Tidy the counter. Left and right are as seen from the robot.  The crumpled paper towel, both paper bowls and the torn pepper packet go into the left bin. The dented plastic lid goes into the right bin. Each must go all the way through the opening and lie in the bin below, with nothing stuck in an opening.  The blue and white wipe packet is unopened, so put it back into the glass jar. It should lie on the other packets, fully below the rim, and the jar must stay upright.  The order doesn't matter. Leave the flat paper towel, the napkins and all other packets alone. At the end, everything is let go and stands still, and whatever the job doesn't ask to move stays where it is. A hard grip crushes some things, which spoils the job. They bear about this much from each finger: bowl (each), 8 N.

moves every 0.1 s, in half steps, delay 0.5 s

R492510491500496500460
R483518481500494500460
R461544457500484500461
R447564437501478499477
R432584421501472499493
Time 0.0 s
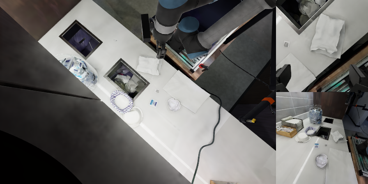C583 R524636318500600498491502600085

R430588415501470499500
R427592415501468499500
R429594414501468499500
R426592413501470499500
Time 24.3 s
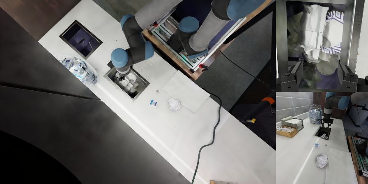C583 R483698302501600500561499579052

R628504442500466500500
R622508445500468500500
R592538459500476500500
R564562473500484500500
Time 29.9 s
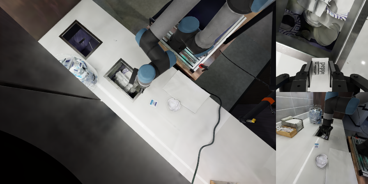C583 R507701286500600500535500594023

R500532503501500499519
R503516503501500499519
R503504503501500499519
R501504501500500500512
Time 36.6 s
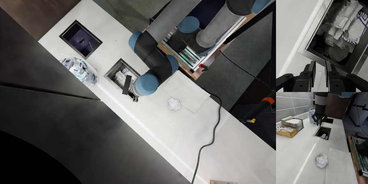C583 R498679272484599505523499597022

R522582489498508494500
R512558495
R504534502
R504530502
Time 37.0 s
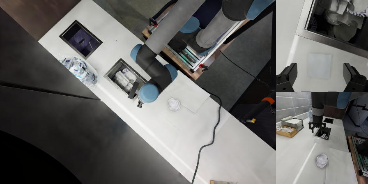C583 R509695264496600502541500591069

R504518502
R503512500
R503504500
R501504501
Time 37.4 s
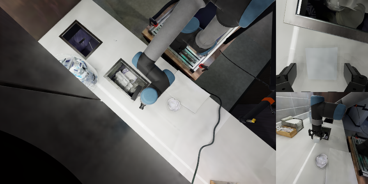C583 R513709261500600500547500588070

R501504501
hold
hold
hold
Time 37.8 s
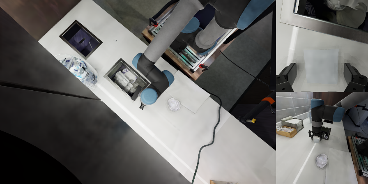C583 R513711261500600500547500588070

hold
R501504501500500500491
R501506501500500500491
R500504500500500500491
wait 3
R500500500500500500460
R500500500500500500460
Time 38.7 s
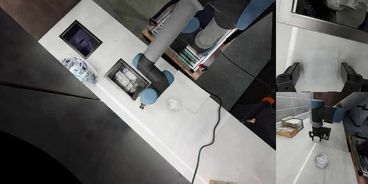C583 R513712261500600500547500588061

R500500500500500500460
R501496501500500500460
R500498500500500500460
R500500500500500500460
hold
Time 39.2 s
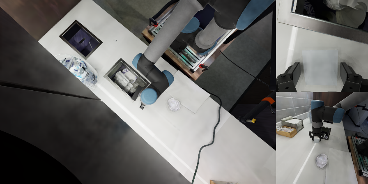C583 R513712261500600500547500588059

hold
hold
hold
R500482500
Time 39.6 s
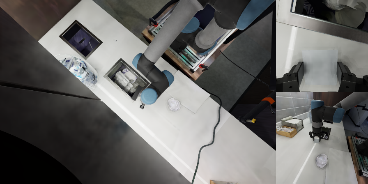C583 R514712262500600500547500588048

R500466500
R483436493501496501490
R468418485501494504490
R431408468504486510490
R406412458506482516490
R382414458507476520490
R381414469507476520490
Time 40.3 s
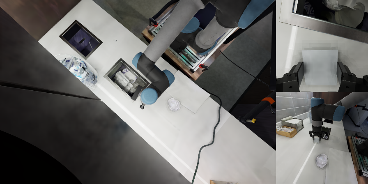C583 R513709261500600501547499588048

R384408496506472522490
R388404519506472522490
R398400551504470523490
R406398565504472523490
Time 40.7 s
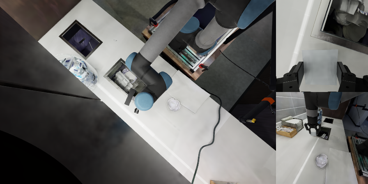C583 R501694256493600504538499592048

R412396576503472524490
R412396576502472523490
R412396576500470524490
R413396577500470524490
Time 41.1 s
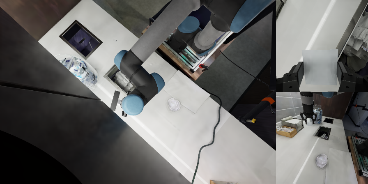C583 R483680254481598505524499597048

R405406574499474523490
R398414572499476520490
R382438562496484514490
R372452558498488510490
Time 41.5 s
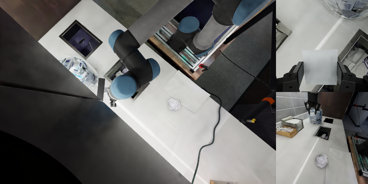C583 R464660268465594502503499600048

R361476549498494504490
R357488544
R362500537
R369502536
